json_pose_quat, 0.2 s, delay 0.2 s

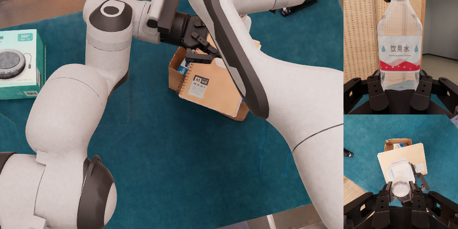R 554 -257 425, 0 0 -100, -70 71 0, 28. L 551 -259 294, -45 -89 0, -89 45 1, 54. Camera 118 -33 1252, 29 -6 -95, -21 -98 0
{"right": {"position": [0.554, -0.257, 0.425], "rotation": [0.000, -0.380, 0.925, 0.001], "gripper": 0.028}, "left": {"position": [0.551, -0.259, 0.294], "rotation": [0.603, 0.372, -0.603, 0.367], "gripper": 0.054}}

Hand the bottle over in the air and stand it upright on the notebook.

{"right": {"gripper": 0.000}, "left": {"position": [0.550, -0.259, 0.294], "gripper": 0.085}}
